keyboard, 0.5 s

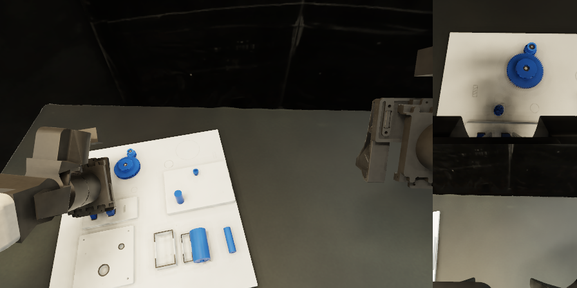R 238 322 196, 3 68 73, 100 0 -4, 73. L -252 499 218, -13 83 54, 98 2 20, 27. Camera 539, -3 80 60, 100 3 0

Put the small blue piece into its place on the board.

L> d33 r28 w15 k2 e4 x1
